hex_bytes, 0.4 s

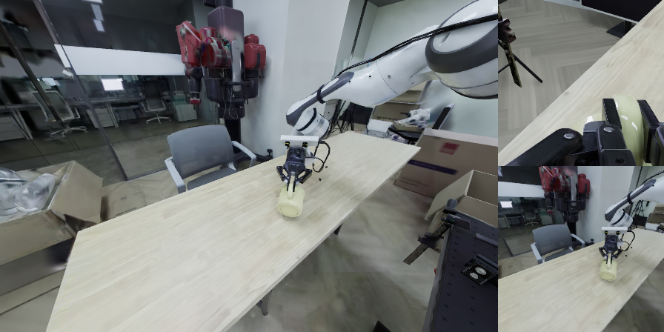R 144 336 427, -30 34 -89, -93 7 35, 16. Camera 459, -1 50 87, 100 1 0

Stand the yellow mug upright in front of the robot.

8288458178FA53374DFFF
